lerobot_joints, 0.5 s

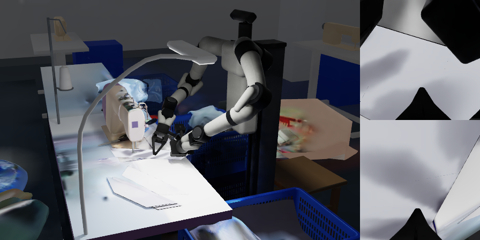R joints -9 41 -45 -119 -85 -18 -50, 416 2 15, 44 35 -83, 16 88 45, 0. L joints -34 56 -72 -103 12 -4 -30, 329 47 15, 5 -75 -67, -99 4 -11, 0. Camera 896 1710 819, -31 -89 -34, -94 33 0
{"right_j1.pos": -9.2, "right_j2.pos": 41.1, "right_j3.pos": -44.7, "right_j4.pos": -118.5, "right_j5.pos": -84.8, "right_j6.pos": -17.7, "right_j7.pos": -49.9, "right_grip.pos": 0, "left_j1.pos": -33.5, "left_j2.pos": 56.0, "left_j3.pos": -72.0, "left_j4.pos": -103.3, "left_j5.pos": 11.6, "left_j6.pos": -4.5, "left_j7.pos": -29.8, "left_grip.pos": 0}

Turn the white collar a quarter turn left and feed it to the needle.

{"right_j1.pos": -10.6, "right_j2.pos": 41.1, "right_j3.pos": -45.4, "right_j4.pos": -117.3, "right_j5.pos": -87.1, "right_j6.pos": -19.8, "right_j7.pos": -49.4, "right_grip.pos": 0, "left_j1.pos": -32.6, "left_j2.pos": 54.6, "left_j3.pos": -71.8, "left_j4.pos": -103.1, "left_j5.pos": 14.9, "left_j6.pos": -1.7, "left_j7.pos": -30.5, "left_grip.pos": 0}
